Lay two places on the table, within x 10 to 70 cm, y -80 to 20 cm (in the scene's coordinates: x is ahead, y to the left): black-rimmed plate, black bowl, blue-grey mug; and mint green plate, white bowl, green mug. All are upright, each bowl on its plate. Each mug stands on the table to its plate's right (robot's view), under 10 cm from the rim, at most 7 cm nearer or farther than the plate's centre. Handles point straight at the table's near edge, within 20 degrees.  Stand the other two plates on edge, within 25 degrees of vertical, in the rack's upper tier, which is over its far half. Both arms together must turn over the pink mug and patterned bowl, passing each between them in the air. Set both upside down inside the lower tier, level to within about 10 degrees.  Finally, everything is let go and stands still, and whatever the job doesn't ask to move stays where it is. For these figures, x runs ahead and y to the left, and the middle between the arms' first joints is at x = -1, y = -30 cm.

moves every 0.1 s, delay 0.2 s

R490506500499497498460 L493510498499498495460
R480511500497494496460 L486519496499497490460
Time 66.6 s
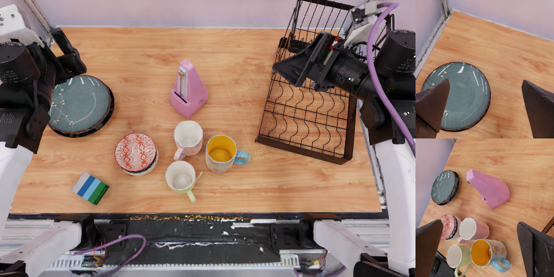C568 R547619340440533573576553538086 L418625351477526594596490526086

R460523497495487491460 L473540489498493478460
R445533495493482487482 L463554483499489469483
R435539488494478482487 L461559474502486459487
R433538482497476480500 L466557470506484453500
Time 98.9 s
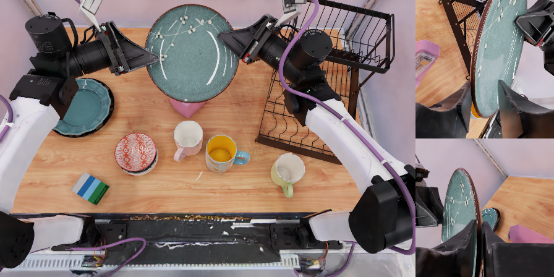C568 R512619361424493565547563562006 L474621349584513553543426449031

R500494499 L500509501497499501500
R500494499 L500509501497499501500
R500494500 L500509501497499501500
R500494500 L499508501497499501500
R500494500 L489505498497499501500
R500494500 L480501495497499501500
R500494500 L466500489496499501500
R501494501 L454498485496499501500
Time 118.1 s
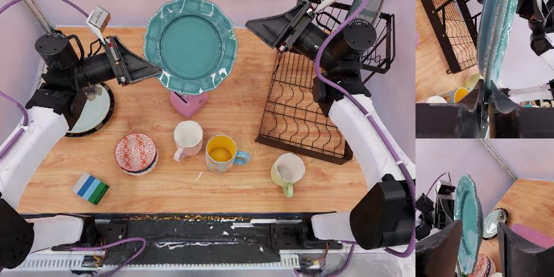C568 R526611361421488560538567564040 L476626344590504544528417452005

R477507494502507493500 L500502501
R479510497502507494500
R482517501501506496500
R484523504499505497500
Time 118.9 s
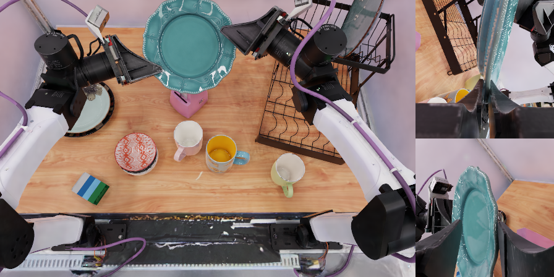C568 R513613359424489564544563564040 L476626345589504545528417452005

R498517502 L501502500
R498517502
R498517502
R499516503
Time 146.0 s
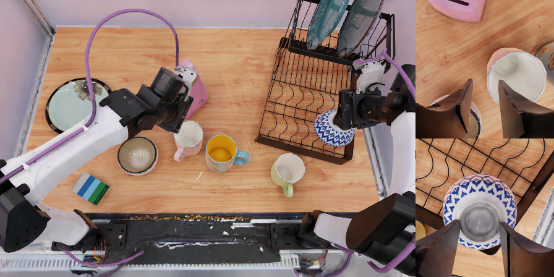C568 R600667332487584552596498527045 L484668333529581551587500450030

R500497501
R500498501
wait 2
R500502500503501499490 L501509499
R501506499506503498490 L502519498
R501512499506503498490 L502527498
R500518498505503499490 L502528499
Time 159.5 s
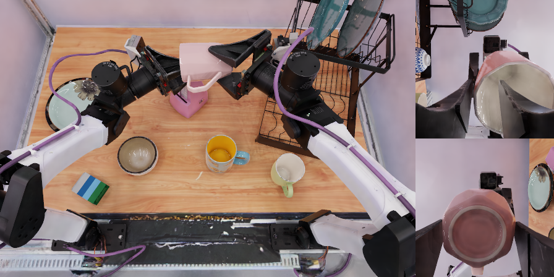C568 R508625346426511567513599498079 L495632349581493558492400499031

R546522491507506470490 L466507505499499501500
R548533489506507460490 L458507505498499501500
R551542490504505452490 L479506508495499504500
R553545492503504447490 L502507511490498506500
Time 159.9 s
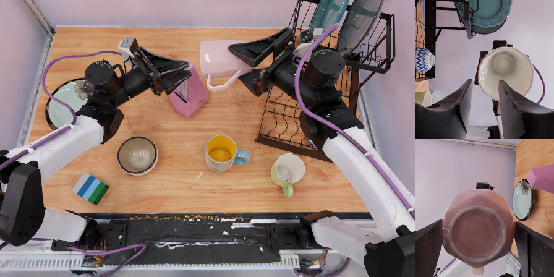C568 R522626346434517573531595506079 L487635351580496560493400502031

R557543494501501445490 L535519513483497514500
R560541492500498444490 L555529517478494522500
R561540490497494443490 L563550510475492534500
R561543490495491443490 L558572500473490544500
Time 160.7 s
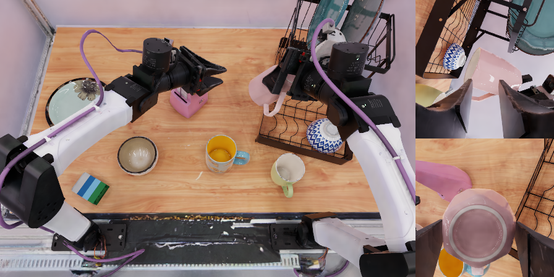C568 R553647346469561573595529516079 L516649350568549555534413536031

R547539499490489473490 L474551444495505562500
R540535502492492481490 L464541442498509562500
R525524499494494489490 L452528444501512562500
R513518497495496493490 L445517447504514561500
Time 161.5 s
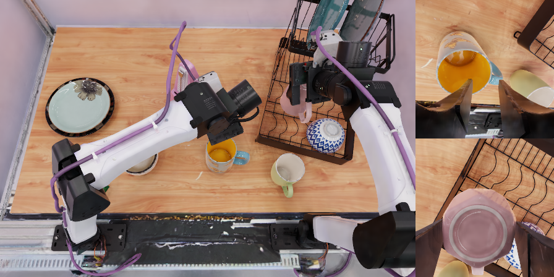C568 R570658349484574566597498526079 L515662316506589545596482524031

R502513493494499499490 L468519500504503520500
R502510494495500499490 L477512503503502514500
R501507494496500500490 L486500505504502509500
R501505494 L488499505504502508500
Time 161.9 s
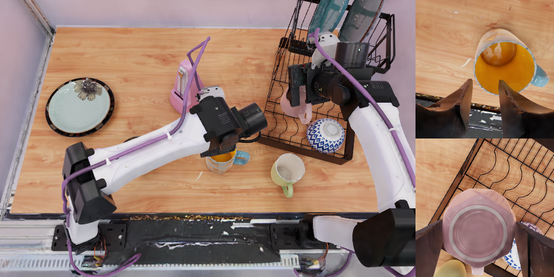C568 R571660348484575564596497527079 L508667313491589546598501519031

R501503495 L488499504503502507500
R501501497 L488499504503501507500
L490500503502501506500
L493500501502501505500
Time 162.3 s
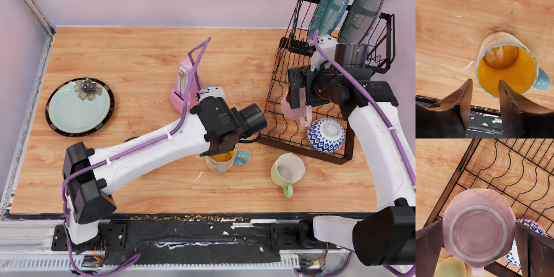C568 R571661347485577562596497527079 L507666314489587548598502518031

L495500500501501503500
R499498501 L498501500
hold
R499498501
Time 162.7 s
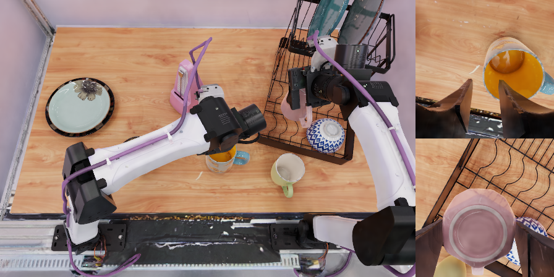C568 R571662347485577561596497527079 L505666315486586549598506518031

hold
hold
hold
hold
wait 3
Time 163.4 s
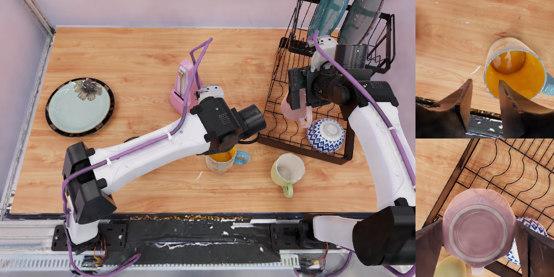C568 R571662347485577561596498527079 L505666315486586549598506517031

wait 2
R500505500502501500490 L500510498
R500511499504501499490 L500520496
R500519499504501499490 L500527496
R500521499504501499490 L504523499501499496500
R501517504505501499490 L508517502502499494500
R502514507506501499490 L509514503503499493500
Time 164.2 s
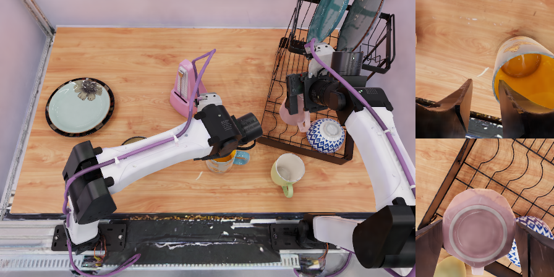C568 R571669345485579560596498527079 L502676313480586546598513517031

R502514508506501499490 L510505503503499492500
R502515507506501499490 L509499503502499493500
R501515507505501499490 L509492503502499493500
R501515506505501499490 L507490502502499494500
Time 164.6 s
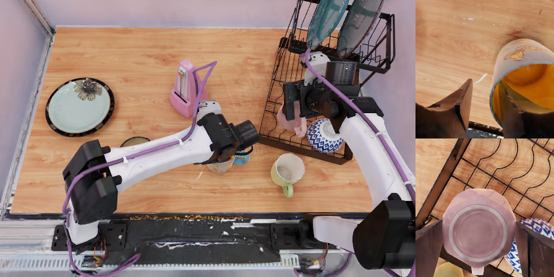C568 R571675345485578561596498527079 L503682313481586547598512517031

R501512507505501499490 L507490502502499494500
R501512507504501499490 L506490501502499495500
R501511506503501499490 L505490501502499495500
R501511506503501499490 L504491501501499496500
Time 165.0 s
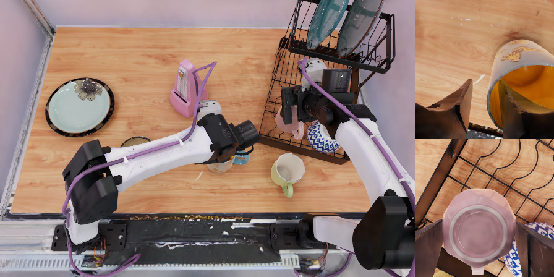C568 R571680345485577562596497527079 L503682313482586547598511517031

R501510505 L503493501501499497500
R501508504 L502497500
R501506504
R501505503
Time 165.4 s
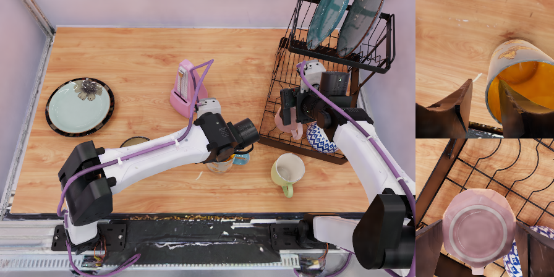C568 R571681346485576564596497527079 L504680313485586549598507518031

R501505503
R501505502
R501505502
R501504501
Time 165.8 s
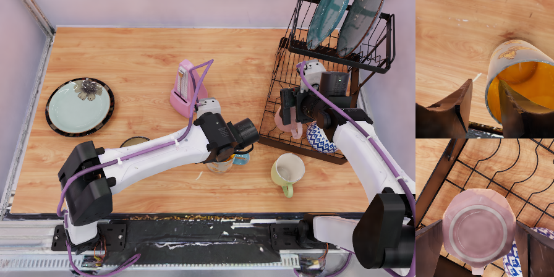C568 R571681346485575564596496527079 L504680313485586549598507518031

R501503500
R501503498
R500503498
R500503497
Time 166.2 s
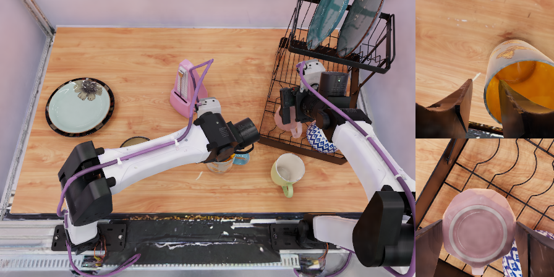C568 R571681347485574565596496527079 L504679313485586549598507518031

R500503497
R500503497
R500503497
R500503497
R500503497
R500503497
R500503497
R500502497
R500502497
R500502497
R500503497
R500502497
R500502497
R500502498498500500514 L500501500500501500470
R500502498498500500508 L500501500500500500470
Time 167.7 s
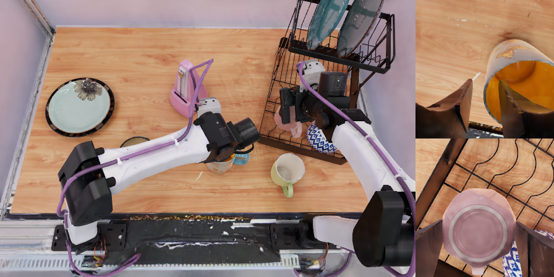C568 R571681347485574566596496526079 L504679313485586549598507518031

R500502498499500500508 L500501500500500500481
L498501500
L498501500
R499498502 L498501500
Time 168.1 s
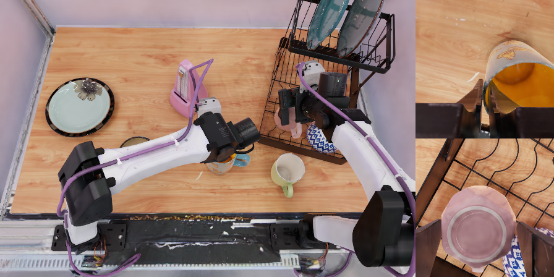C568 R572683346486575564596496526085 L505679313486586549598506518005

R499497503 L498501500
R500486500 L498490500
R500476497 L498478500
R501460493 L492463510497502501496
R502441493503500500500 L487450520495504501496
R503429484505500500500 L479451532490513501496
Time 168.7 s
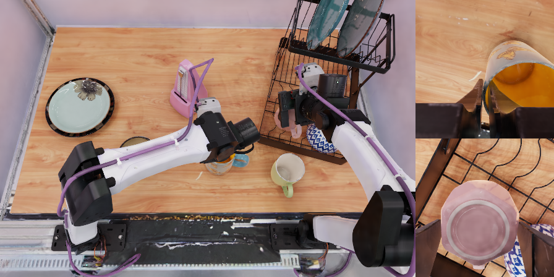C568 R572682344486578561596497526085 L503677313483587547598509517005

R504429471504500500500 L466459541485521503496
R504437452 L453472547480534505496
R503442440 L449478548476545503496
R504454444 L449485551479554497496
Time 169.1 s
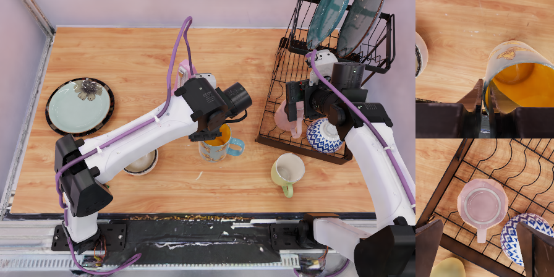C568 R572662339486574566597495526085 L495664325488591539599511505005

R504465451 L450489554482559491496
R503481469497499500500 L452494555490561486496
R502492482497498500500 L456497559497562482496
R501494492 L460503561505561480496
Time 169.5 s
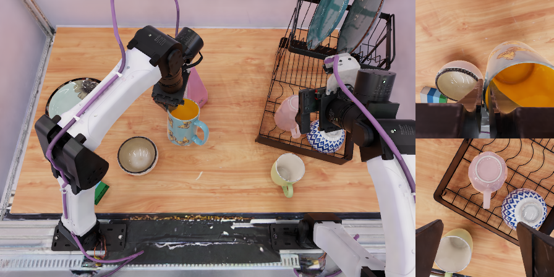C568 R573650325487574566597495525085 L475662343503598521592506462005

R501493497 L463506564512561478496
R501491500 L472507560517556478496
R501490501 L480506555521550479496
R500490501 L493507543520539481496
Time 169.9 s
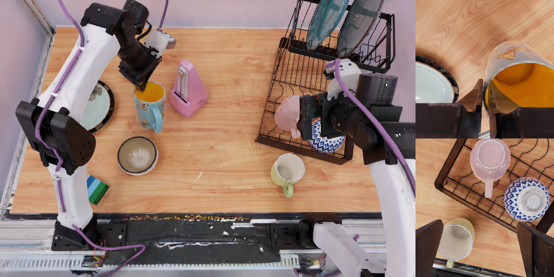C568 R573651322487576563597496525085 L456667360525596514564495423005

R499492501 L502510532518530484496
R499496501 L510518518512520487496
L513521511508513489496
L514512509508507490496
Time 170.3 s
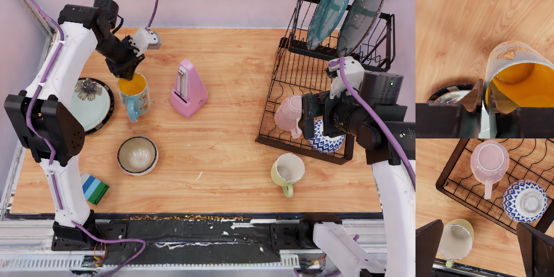C568 R573649323486575564596496527085 L449674369538591516538500408005

L513501510508504490496
L512499510508503491496
L512503510506503492496
L510503509505503492496
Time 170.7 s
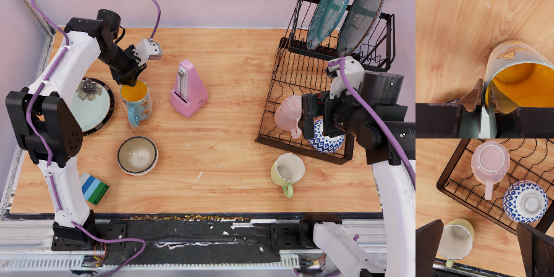C568 R573649323485575564596496527085 L450679369541590516535501406005

L510502509505503493496
L509502508504502494496
L508502507504502494496
L508503507503502494496
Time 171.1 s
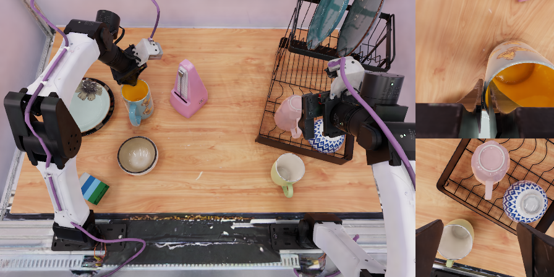C568 R573649323485575565596496527085 L451679369542589517534502406005

L508503507503502494496
L508503507503502495496
L507502506503502495496
L506503505502502496496
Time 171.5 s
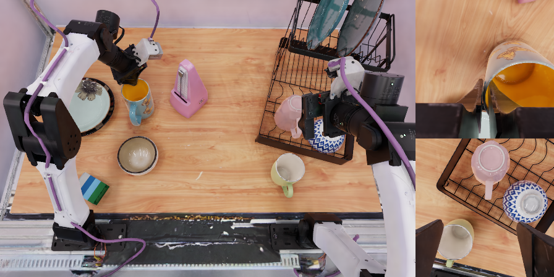C568 R573649323485575565596496527085 L451679370543588518534503406005

L505503503501501497496
L504502502
L502502500
L501502499
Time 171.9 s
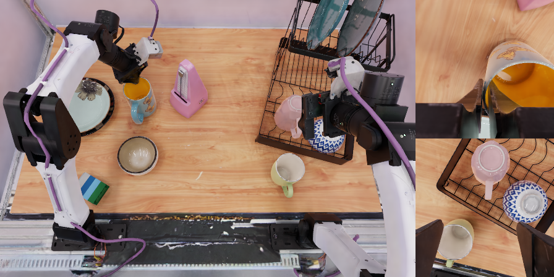C568 R573649323485575565596496527085 L452679371546586520533505406005

L501502499
L501502499
L501502499
L501502499
L501502499
L501502499
L501502499499500499526
L501502499499500499526
L500502499499500500522
L499497499
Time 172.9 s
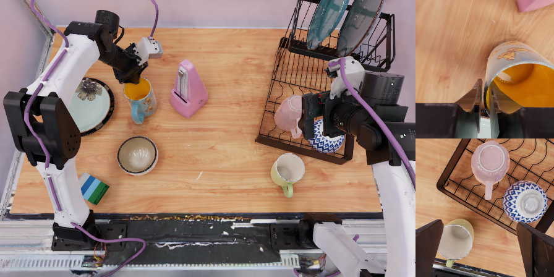C568 R573649323485575565596496527085 L453681371547586519533503405029

L498493499
L498492499
L497492499
L498493499
L498493499
L498482499
L498471499
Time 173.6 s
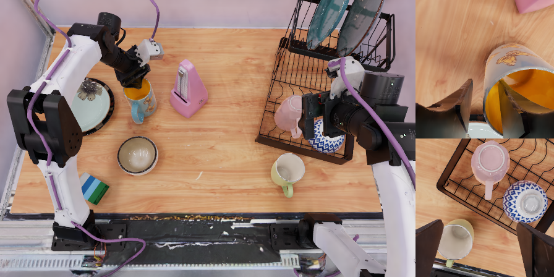C568 R573649323485575565596496527085 L453682371547586518532502405030

L497453500502498500500
L495442500502496500500
L485452495499487499500
L474468491495478497500
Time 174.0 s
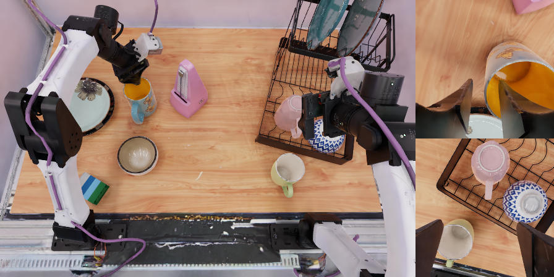C568 R573649323485575565596496527085 L453671372548585521533505406030

L459489486491465494500
L449495487491456492500
L446496488493450490500
L450493494497448489500
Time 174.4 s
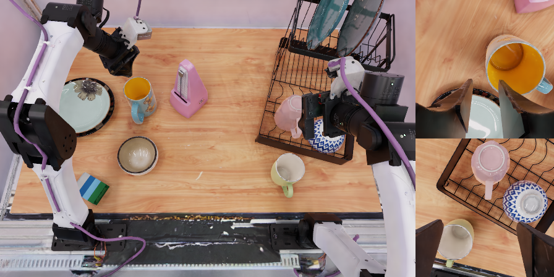C568 R573649323485575565596496527085 L444665368546585525554496416030

L454494495500447487500
L456496496501447486500
L457499494502446484500
L457499495503446483500
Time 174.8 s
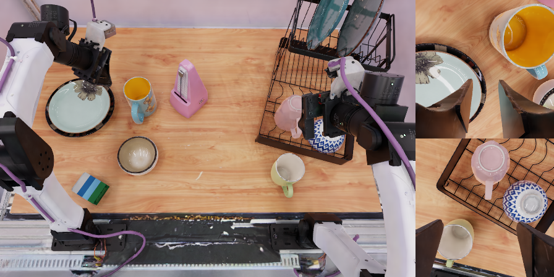C568 R573649323485575565596496527085 L430666361538583540586483452030

L459501493505446482500
L460500493506447482500
L462502492507448481500
L463502492508448480500
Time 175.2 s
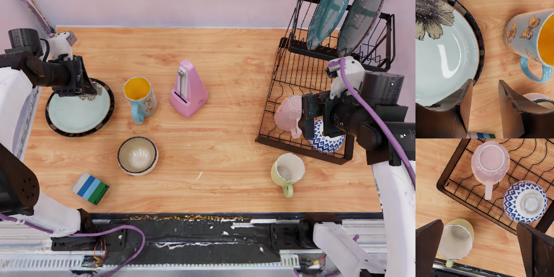C568 R573649323485575565596496527085 L418669352527579555595468500030

L464504490510448479500
L464505489511449478500
L464505488513449478500
L464505488514450477500
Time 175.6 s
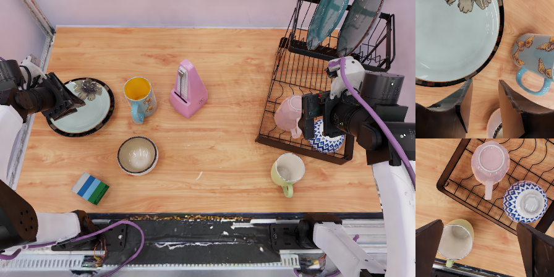C568 R573649323485575565596496527085 L409673343512574566576450542030

L466506487516451477500
L467507486517453478500
L470516492516459481500
L472523498516465485500
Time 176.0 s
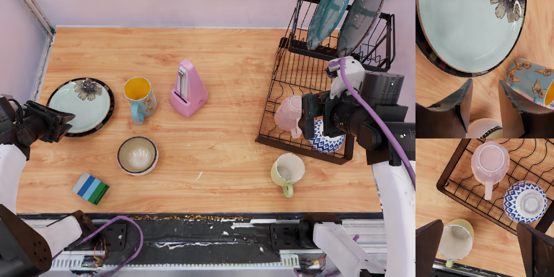C568 R573649323485575565596495527085 L403678334497568573542435563030

L478527506513476490500
L482526510511484496500
L483511514509490500500
L484500513508493503500
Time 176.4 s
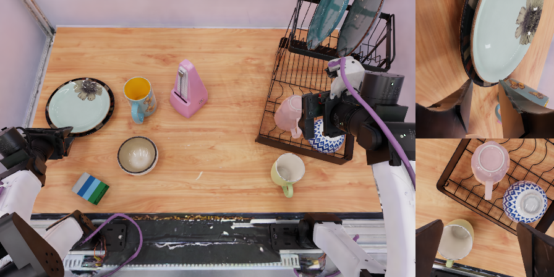C568 R573649323485575565596495527085 L399690328486564575509425566030

L485492512507494504500
L487494508505495504500
L489497505503496503500
L491499504503496502500
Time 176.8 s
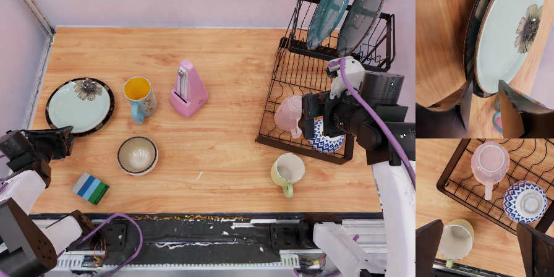C568 R573649323485575565596495527085 L398691331483560578507422562030

L492500503502497502500
L494501501
L496502500
L498501499
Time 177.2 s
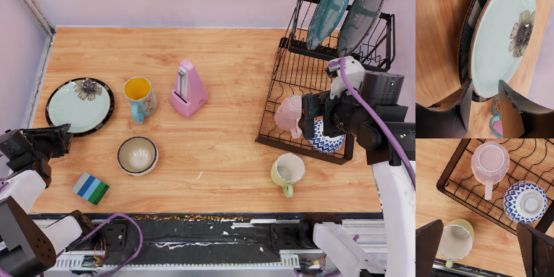C568 R573649323485575565596495527085 L396690332480558579507421560030

hold
L501502499
hold
hold
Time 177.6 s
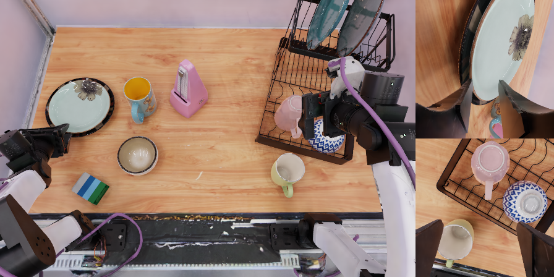C568 R573649323485575565596495527085 L395690332479558579507421560030

L503504501
L505508502
L505507502
L505504502
L503501503
L503505503
L503507502
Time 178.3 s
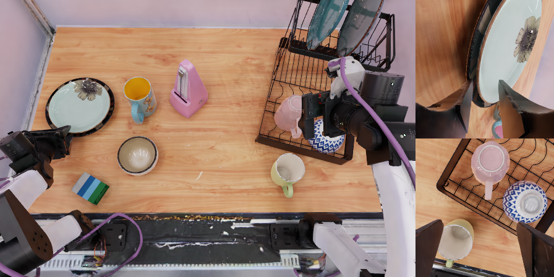C568 R573649323485575565596495527085 L395693331479559578506421561030

L503509502
L505510504
L506512508
L507513511497502499500
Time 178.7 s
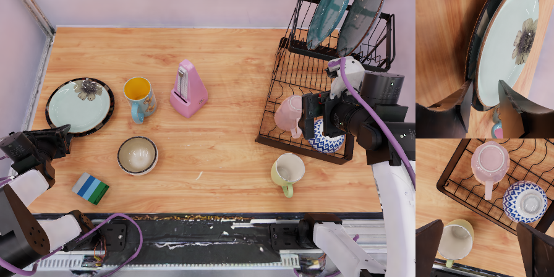C568 R573649323485575565596495527085 L395693333478556580506419559030

L506514512497501500500
L505513513496501500500
L505513514495501500500
L504511514495500500500
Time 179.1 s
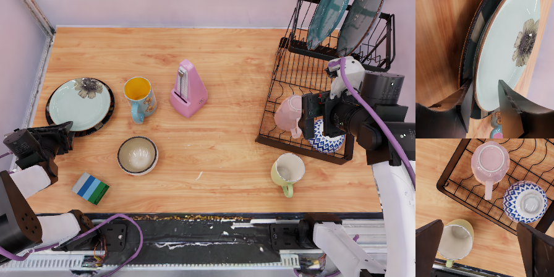C568 R573649323485575565596495527085 L396695337479555581506418557029

L504510514495501500500
L504509509496501500500
L504508505496501500500
L503507501496501501500
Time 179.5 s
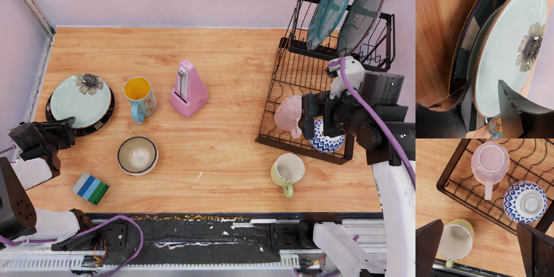C568 R573649323485575565596495527085 L396697342479556580505419558029

L504507500496501501500
L504507500496501501500
L504507500496501501500
L504507500496501500500
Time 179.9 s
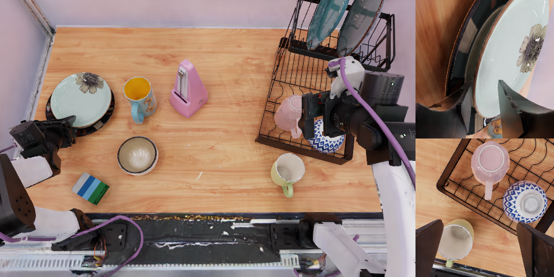C568 R573649323485575565596495527085 L396697342478556580505419558029

L504507500496501500500
L504509498496501500471
L503510497496501500471
L503508497498502501481
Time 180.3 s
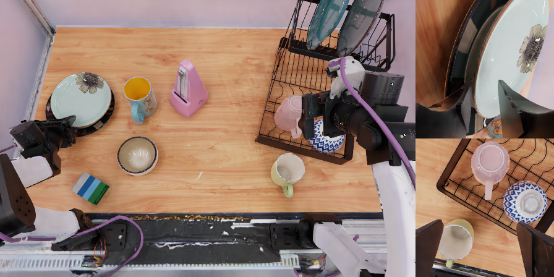C568 R573649323485575565596495527085 L396697342478556580505419558024

L504505498499503501495
L505504499499503501495
L506504499499503501495
L506492499498503501495
